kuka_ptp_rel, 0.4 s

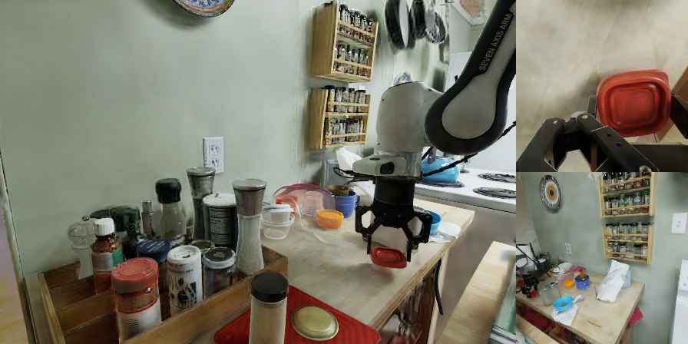R joints 19 -6 22 -167 23 161 -96, 261 216 38, -6 8 -100, -91 -41 2, 70. Camera 56 772 321, 73 -65 -20, -67 -75 1

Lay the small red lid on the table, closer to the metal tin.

PTP_REL {A1 0.93, A2 0.95, A3 -0.23, A4 -1.11, A5 2.86, A6 1.93, A7 -2.41}
GRIP(29.9)
